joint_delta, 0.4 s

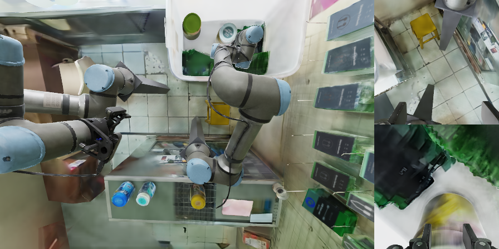R joints -56 -156 -83 -18 96 -236, 675 19 162, 11 18 -98, -99 0 -11, 40. L joints -148 -42 -118 -101 88 15, -20 62 744, 6 -20 -98, -96 -29 0, 87. Camera 242 -41 1257, -18 -10 -98, 70 -71 -6

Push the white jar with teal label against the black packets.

R510498511465480559508 L499500500500500499500
